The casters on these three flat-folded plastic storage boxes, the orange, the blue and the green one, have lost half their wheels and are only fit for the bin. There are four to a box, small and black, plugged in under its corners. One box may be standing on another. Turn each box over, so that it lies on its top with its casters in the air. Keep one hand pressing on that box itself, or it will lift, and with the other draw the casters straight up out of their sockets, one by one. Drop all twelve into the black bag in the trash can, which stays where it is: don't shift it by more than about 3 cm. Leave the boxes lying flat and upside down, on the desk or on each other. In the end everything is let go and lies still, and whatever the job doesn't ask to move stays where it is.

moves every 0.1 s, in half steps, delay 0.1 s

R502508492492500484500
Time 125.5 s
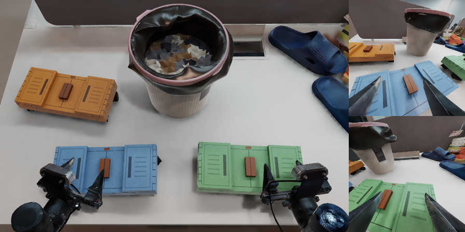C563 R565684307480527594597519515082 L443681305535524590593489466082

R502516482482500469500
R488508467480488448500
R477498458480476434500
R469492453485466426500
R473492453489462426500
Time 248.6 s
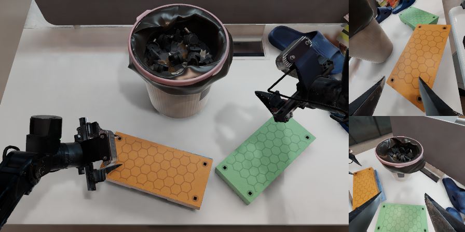C563 R551636336444558560574501568081 L460675314569563537524527407070

R506508484 L417480502465422466506
R496506491 L437488499471440471500
R494506492 L457492497479456476500
R494506492 L481502493486478486500
R496506493 L497506492492492491500
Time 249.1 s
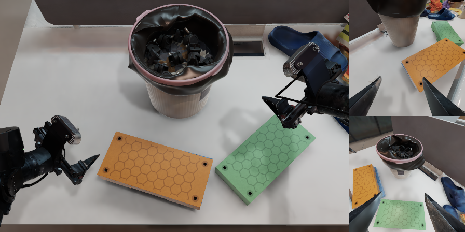C563 R553636334445558560573499568081 L444669316557558558570503429081

R498504494 L503508493495500496500
R498502497 L504508492
L506506494
L504506495
L504504495
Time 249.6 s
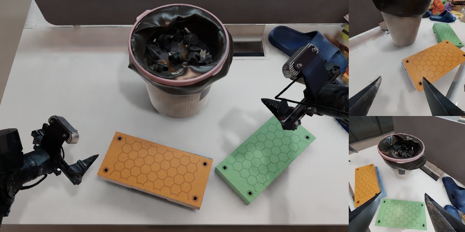C563 R553636333444559558572500569081 L443670316557558558572500430081

L502504496
L501502497
hold
hold
hold
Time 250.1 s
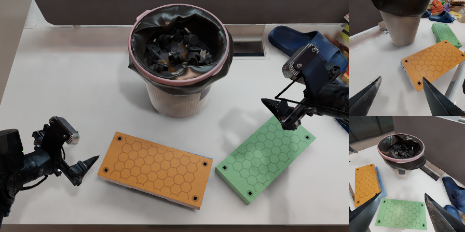C563 R553636333444559558572500569081 L444670315557559557571499430081

hold
hold
hold
hold
hold
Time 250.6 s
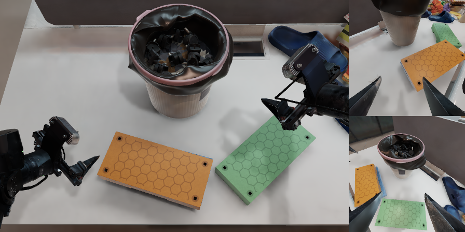C563 R553636333444559558572500569081 L444670315557559557571499430081

hold
hold
hold
hold
hold
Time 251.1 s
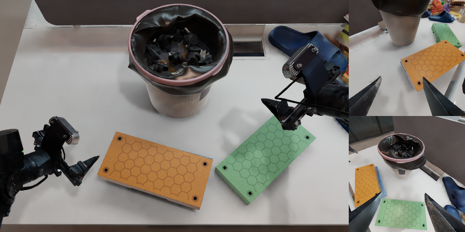C563 R553636333444559558572500569081 L444670315557559557571499430081

hold
hold
hold
hold
hold
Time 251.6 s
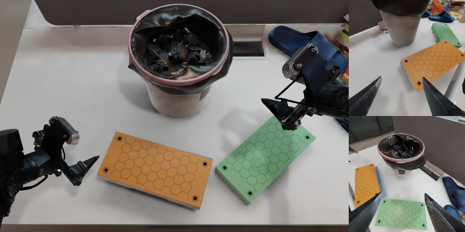C563 R553636333444559558572500569081 L444670315557559557571499430081

done
